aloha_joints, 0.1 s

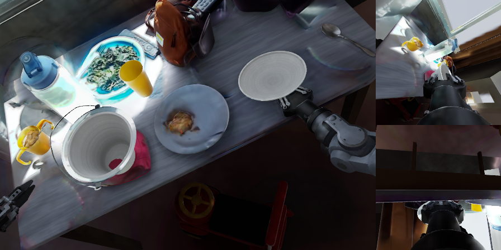R joints -29 31 -45 86 -114 -25 -22, 612 -313 7, 96 17 -24, -17 98 1, 12. L joints 1 -7 51 -80 -126 38 30, 560 355 189, 61 -71 -35, -8 -49 87, 32. Camera 141 -97 844, 50 6 -87, -37 -89 -27
[0.018, -0.129, 0.889, -1.397, -2.208, 0.662, 0.522, 0.36, -0.510, 0.546, -0.782, 1.495, -1.985, -0.443, -0.385, 0.14]

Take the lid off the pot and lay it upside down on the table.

[0.018, -0.129, 0.889, -1.397, -2.208, 0.662, 0.522, 0.36, -0.511, 0.542, -0.784, 1.506, -1.982, -0.424, -0.400, 0.32]
